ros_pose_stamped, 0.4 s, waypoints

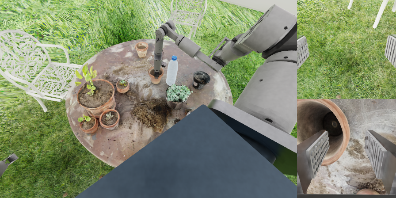R 563 -494 131, 13 -12 -98, -75 64 -18, 42. L 602 454 42, 73 2 -68, 2 -100 -1, 81. Base. Head -36 54. Camera 47 -36 817, 45 -35 -82, -59 -81 1
right_pose: {position: {x: 0.5631, y: -0.4943, z: 0.1312}, orientation: {x: -0.416, y: 0.905, z: -0.081, w: 0.036}}
right_gripper: {position: 0.0425}
left_pose: {position: {x: 0.6016, y: 0.4536, z: 0.0416}, orientation: {x: -0.917, y: -0.006, z: -0.399, w: 0.010}}
left_gripper: {position: 0.0805}
base: {forward: 0.0000, left: 0.0000, turn_left: 0.000}
head: {pan: -0.622, tilt: 0.950}

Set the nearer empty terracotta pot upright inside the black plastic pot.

right_pose: {position: {x: 0.5709, y: -0.4973, z: 0.0907}, orientation: {x: -0.416, y: 0.905, z: -0.081, w: 0.036}}
right_gripper: {position: 0.0442}
left_pose: {position: {x: 0.6017, y: 0.4536, z: 0.0418}, orientation: {x: -0.917, y: -0.006, z: -0.399, w: 0.010}}
base: {forward: 0.0000, left: 0.0000, turn_left: 0.001}
head: {pan: -0.619, tilt: 0.948}
